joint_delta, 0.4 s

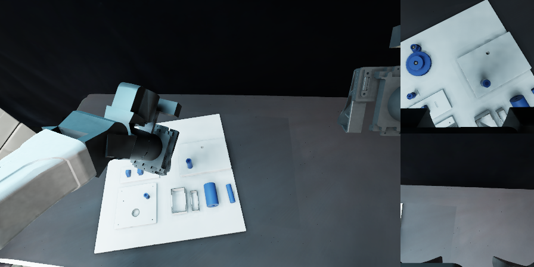R joints 0 73 72 -41 0 0, 342 -253 233, 74 -1 -67, -1 -100 0, 73. L joints -17 82 61 -43 -1 0, 290 161 114, 43 -12 -90, -29 -96 0, 32. Camera 90 9 561, 56 12 -82, 7 -99 -9

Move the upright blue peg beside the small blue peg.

R500500500500500500501 L452601577499505511499
